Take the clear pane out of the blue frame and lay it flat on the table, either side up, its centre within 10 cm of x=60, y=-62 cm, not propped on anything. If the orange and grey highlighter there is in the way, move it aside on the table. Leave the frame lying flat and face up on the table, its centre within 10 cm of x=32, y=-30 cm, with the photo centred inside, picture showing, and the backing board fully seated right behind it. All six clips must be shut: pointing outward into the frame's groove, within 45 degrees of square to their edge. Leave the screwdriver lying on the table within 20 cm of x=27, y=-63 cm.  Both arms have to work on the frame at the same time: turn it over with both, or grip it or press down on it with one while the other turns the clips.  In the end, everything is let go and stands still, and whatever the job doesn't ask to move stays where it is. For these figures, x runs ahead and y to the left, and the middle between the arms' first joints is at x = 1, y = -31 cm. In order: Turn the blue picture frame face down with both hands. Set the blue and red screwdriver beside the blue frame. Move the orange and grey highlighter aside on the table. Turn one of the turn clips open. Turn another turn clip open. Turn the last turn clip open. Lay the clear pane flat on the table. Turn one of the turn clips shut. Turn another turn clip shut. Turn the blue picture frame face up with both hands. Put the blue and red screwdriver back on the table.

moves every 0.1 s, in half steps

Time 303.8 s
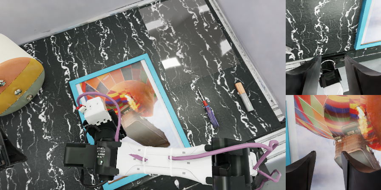C573 R473666276485568572593485534044 L415642247519595523589473536041

R569454521484498513500 L506518536507490503500
R541466511487498512500 L506514530507492503500
R541472509485496511506 L511520534507494503500
R548476509486496510506 L518524539507494503500
R570478513483496506505 L526532546507494503500
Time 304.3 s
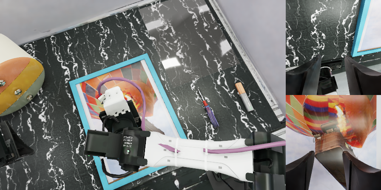C573 R486661280485571569593487534049 L418646252518595526588473538041

R549472512486498510500 L519524539506494502500
R547466511487496512500 L521530542506494502500
R552474509486494510500 L524534543506494502500
R572480512485494507500 L536548547504494501500
R550480510486496508500 L526536538504496501500
